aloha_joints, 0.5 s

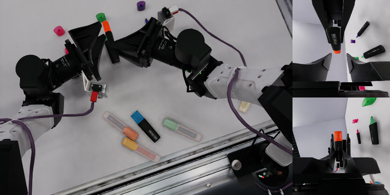R joints 26 110 45 59 -20 95, 395 -5 145, 68 73 -11, -17 1 -99, 26. L joints -19 120 56 60 58 84, 442 30 131, 23 -97 -4, -18 0 -98, 56. Camera 174 -1 734, 13 -5 -99, -32 -95 0
[-0.323, 2.102, 0.970, 1.042, 1.018, 1.466, 0.63, 0.451, 1.924, 0.782, 1.026, -0.351, 1.653, 0.29]

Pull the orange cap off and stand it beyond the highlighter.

[-0.363, 2.111, 1.022, 1.003, 0.985, 1.483, 0.48, 0.451, 1.924, 0.782, 1.026, -0.351, 1.653, 0.10]
